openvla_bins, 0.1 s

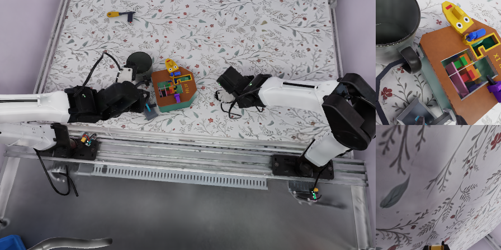R 212 -133 900, 23 -29 93, -21 -95 -25, 11. L -145 -100 813, 42 -32 85, 91 15 -39, 26. Camera 854, 1 -31 -95

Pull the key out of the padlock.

128 128 128 128 128 127 113 128 128 128 128 128 128 73
